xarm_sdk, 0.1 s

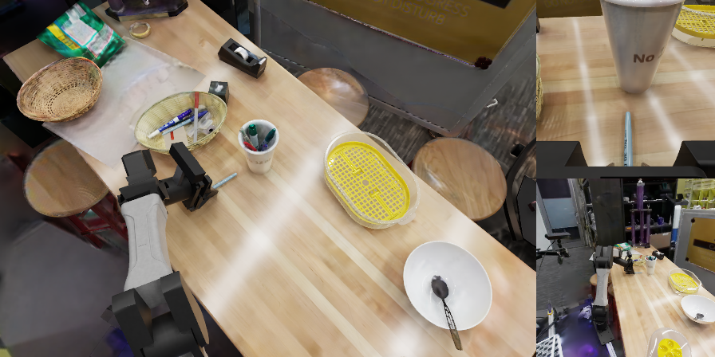R 381 295 11, 79 -33 -52, -38 -92 0, 29. Camera 157 0 786, 37 22 -90, 51 -86 0
arm.set_servo_cartesian([380.9, 294.5, 11.3, 179.6, -58.8, -22.2])
arm.set_gripper_position(331)

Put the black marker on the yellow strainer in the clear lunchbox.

arm.set_servo_cartesian([380.8, 294.8, 9.0, 179.7, -58.4, -22.2])
arm.set_gripper_position(340)
